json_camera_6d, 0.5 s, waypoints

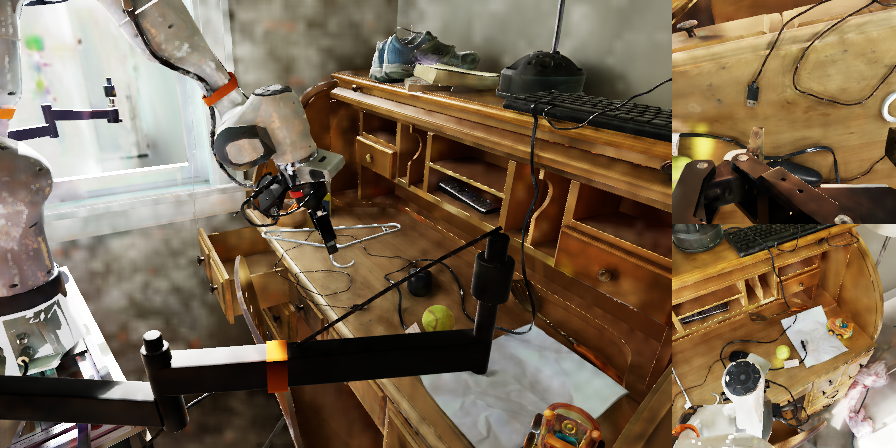R -15 41 974, 29 83 48, -25 -42 87, 88. Camera 751, 0 -91 -41
{"arm": {"position": [-0.015, 0.041, 0.974], "rotation": [-0.924, 0.373, -0.086, -0.252, -0.423, 0.871], "gripper": 0.088}}

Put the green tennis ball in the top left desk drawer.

{"arm": {"position": [0.171, 0.118, 0.875], "rotation": [-0.952, 0.289, -0.102, -0.219, -0.407, 0.887], "gripper": 0.088}}
